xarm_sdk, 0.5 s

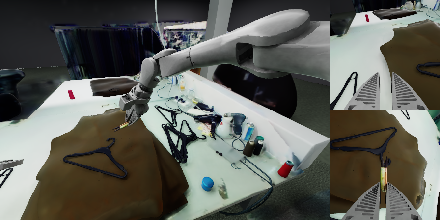R 451 207 250, 23 45 -87, 61 63 48, 15. L 262 660 175, 75 13 -65, 11 -99 -8, 33. Base. Camera -120 23 649, 87 -1 -50, -1 -100 0
right.set_servo_cartesian([450.9, 207.0, 249.9, 150.9, -7.4, 140.0])
right.set_gripper_position(103)
left.set_servo_cartesian([262.4, 660.2, 175.3, -172.7, -49.4, 0.5])
left.set_gripper_position(231)
base.move(0.0, 0.0, 0.0)

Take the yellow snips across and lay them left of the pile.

right.set_servo_cartesian([450.7, 207.0, 249.8, 150.8, -7.5, 139.9])
right.set_gripper_position(0)
left.set_servo_cartesian([370.2, 386.6, 235.5, -141.4, -54.4, -63.8])
left.set_gripper_position(238)
